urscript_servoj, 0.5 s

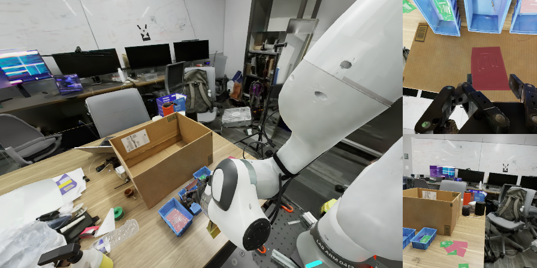R joints -5 -4 46 -157 -114 138 143, 418 221 224, 82 -10 -56, 2 99 -14, 57. Camera 99 395 738, 65 -47 -59, -62 -79 -5
servoj([-0.0876, -0.0641, 0.8023, -2.7420, -1.9814, 2.4166, 2.4920])
rq_move(77)

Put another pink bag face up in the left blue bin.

servoj([0.0476, 0.4917, 0.7415, -2.6248, -2.4588, 1.8687, 2.7506])
rq_move(201)
